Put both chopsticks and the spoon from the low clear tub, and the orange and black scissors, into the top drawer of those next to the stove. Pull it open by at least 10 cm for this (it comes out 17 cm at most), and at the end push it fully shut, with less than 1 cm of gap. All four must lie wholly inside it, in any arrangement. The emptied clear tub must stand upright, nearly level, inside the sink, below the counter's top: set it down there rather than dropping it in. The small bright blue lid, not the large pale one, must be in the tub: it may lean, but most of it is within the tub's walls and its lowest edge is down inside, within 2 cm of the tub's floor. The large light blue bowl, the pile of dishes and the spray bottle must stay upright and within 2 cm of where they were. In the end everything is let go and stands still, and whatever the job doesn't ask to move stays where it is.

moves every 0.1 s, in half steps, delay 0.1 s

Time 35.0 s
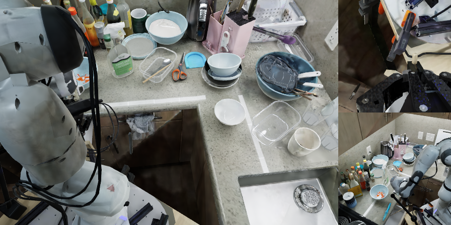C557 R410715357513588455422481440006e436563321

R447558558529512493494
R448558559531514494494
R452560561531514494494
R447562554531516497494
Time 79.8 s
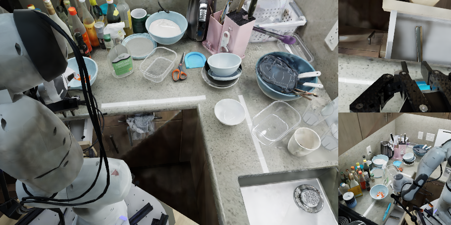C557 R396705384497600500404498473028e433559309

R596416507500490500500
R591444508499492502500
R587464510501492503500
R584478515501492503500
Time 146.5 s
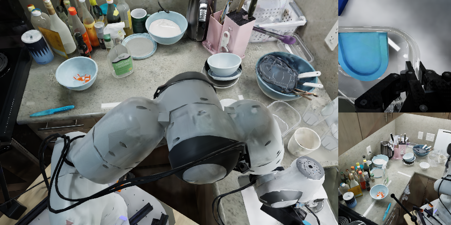C557 R599738291512598484425519563012e509594305

R511538502506500494490
R509534501506500494490
R509530501508500496490
R508526503508500496490
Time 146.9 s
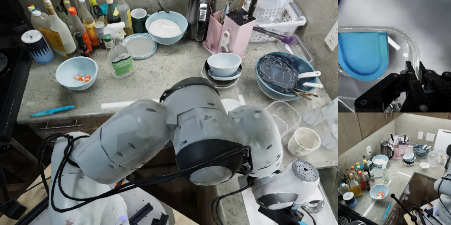C557 R599743291512598484425520563012e511597305

R509524501508500496490
R509522501506500494490
R509518501505500496490
R508518503505500496490
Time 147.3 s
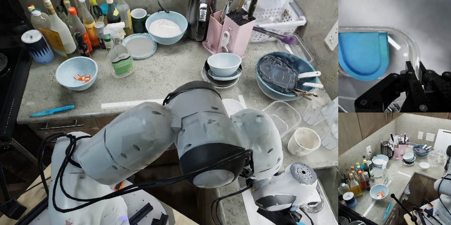C557 R599746291512598485425519563012e513600305

R508516503505500496490
R507512504506500494490
R505508503506500494490
R505504503506500494490
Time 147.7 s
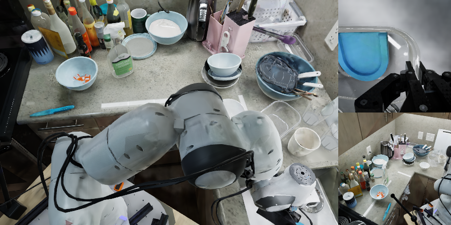C557 R600748291512598485425519563012e513601305

R503504502507500497490
R503504502507500497528
R503504502507500497528
R502504501505500496527
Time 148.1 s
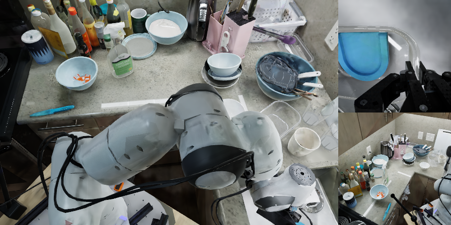C557 R600748292513598486425519563018e514602305

R500504500504500498518
R497504501503500499508
R494502501
R494500501
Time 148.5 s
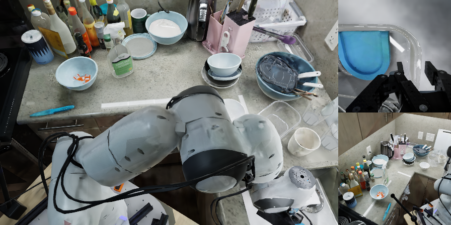C557 R601749292514598488425519564041e514602304

R497498501
R497498501
R496498499
R496498499
R496498499
R496498499
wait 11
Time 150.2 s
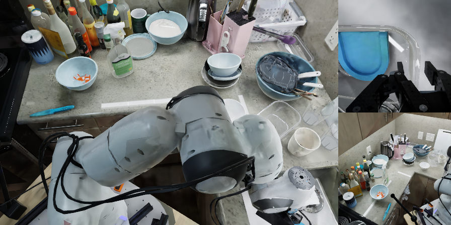C557 R600749292514598488425519564040e514602303

hold
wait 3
R494456506
R488412511
R483370515
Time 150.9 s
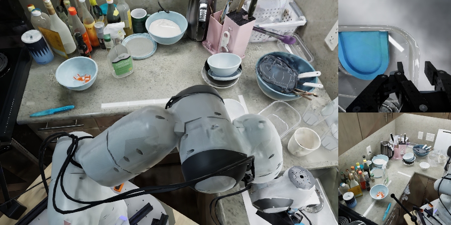C557 R600747292515598488425519564040e513600303

R476346515
R471336512
R466338508
R465342505
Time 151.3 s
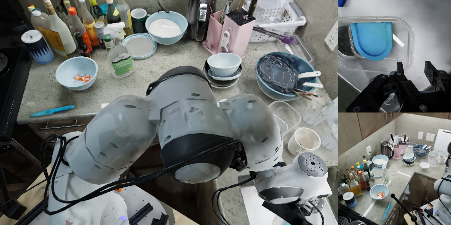C557 R600726295516598489426519564040e503587304

R464346503495500504500
R472394498495500504500
R477440494495500504500
R484480492495502504500
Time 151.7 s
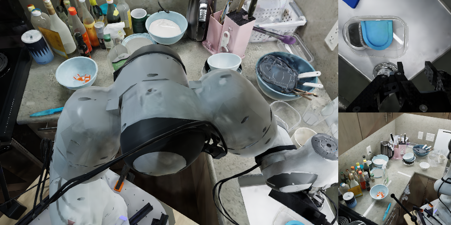C557 R597705297516598490425519564040e492575303

R491504489493502503500
R496508488493502503500
R502504489494502501500
R506502492
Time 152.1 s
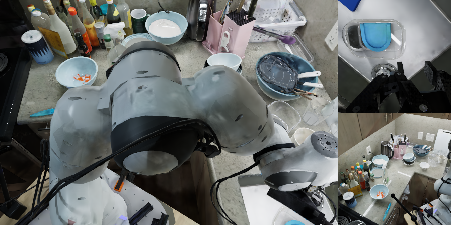C557 R595703297515598489425518563040e489573302

R506502494
R507502497
R507502500
R506502502
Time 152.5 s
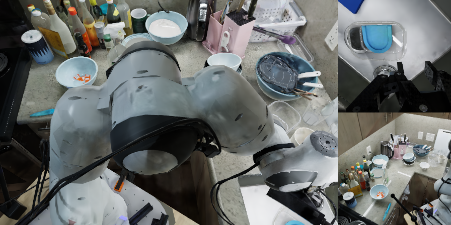C557 R595703296514598488425519564040e489573302

R507502500
R507502500
R506502499
R504500501
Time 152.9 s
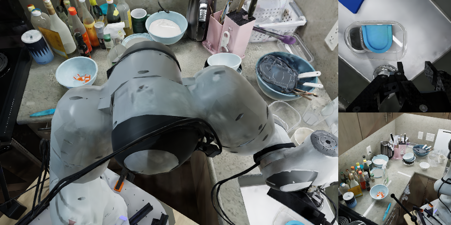C557 R595703296514598487426519564040e490573303

hold
hold
hold
hold
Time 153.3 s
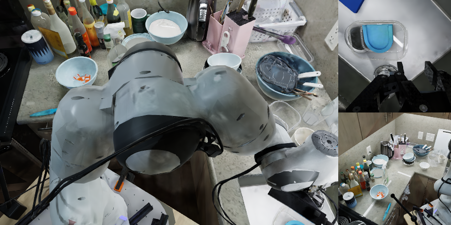C557 R596704296514598487426519564040e490573303

hold
hold
hold
hold
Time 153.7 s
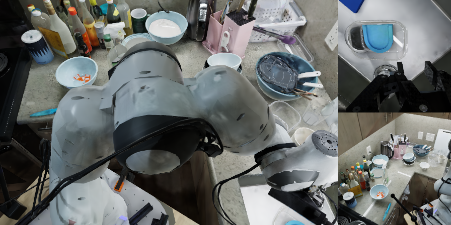C557 R596704296514598487426519564040e490573303

hold
hold
hold
hold
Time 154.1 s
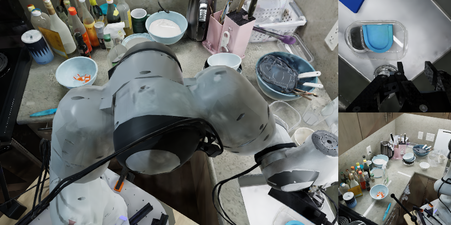C557 R596704296514598487426519564040e490573303

hold
hold
hold
hold
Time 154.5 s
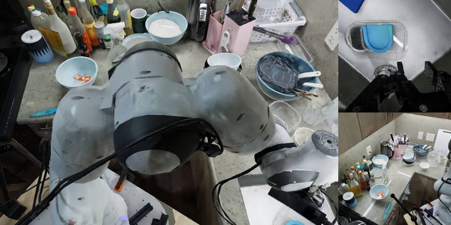C557 R596704296514598487426519564040e490573303

done
